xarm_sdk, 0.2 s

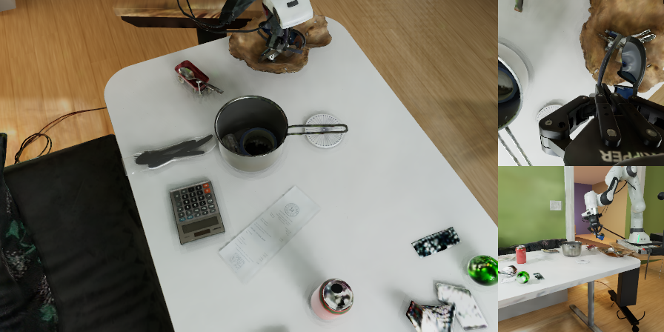R 451 213 168, -19 10 -98, -89 41 21, 5. Camera 1125 140 823, -46 0 -89, -2 100 1
arm.set_servo_cartesian([450.9, 212.5, 168.4, 167.7, 0.7, -115.0])
arm.set_gripper_position(46)

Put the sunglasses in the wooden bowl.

arm.set_servo_cartesian([413.3, 219.2, 167.7, 168.8, 0.5, -120.3])
arm.set_gripper_position(0)
